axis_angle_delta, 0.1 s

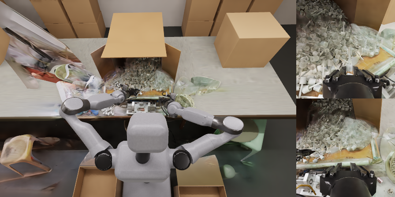R 533 -128 223, 72 26 -65, 8 -95 -30, 24. L 639 63 189, 65 -48 -59, -55 -83 7, 18. Camera -165 -46 1307, 54 2 -84, 1 -100 -2

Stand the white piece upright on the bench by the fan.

right position: 5.0 3.9 2.6; rotation: 0.63 0.57 0.53 8.5; gripper: 2.5
left position: -0.4 -2.6 -0.2; rotation: -0.70 -0.70 -0.16 5.9; gripper: 1.4
